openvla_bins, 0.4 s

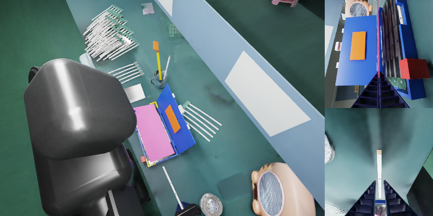R 92 478 793, -13 15 98, -90 39 -18, 19. L -173 21 973, 90 43 6, -29 50 82, 3. Camera 969, 0 -42 -91

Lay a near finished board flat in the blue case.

128 128 128 128 128 128 50 128 131 134 128 128 128 0
